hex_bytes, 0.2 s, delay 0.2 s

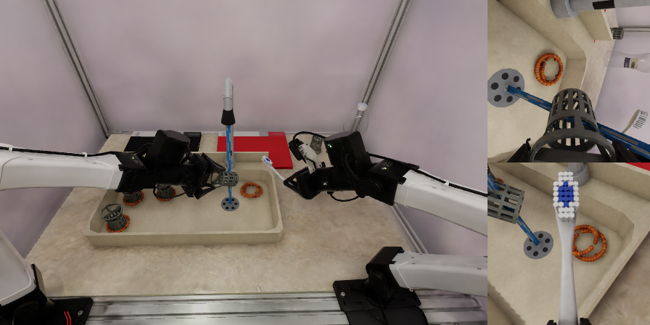R 137 463 449, -62 60 51, 72 17 67, 12. L -66 482 478, 68 56 48, 45 -83 32, 58. Camera 638, 2 66 75, 100 -2 0

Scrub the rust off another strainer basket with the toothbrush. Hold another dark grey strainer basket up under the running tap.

7419327E97687DD7BEFFF8028067FC7F27FC802CEA
